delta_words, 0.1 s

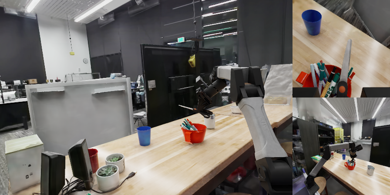R 292 200 906, -71 61 34, 28 -20 94, 16. Camera 381, -1 12 99, 100 7 0

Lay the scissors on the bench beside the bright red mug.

R right 38 down 12 near 2 tipnear 6 cw 9 close 16
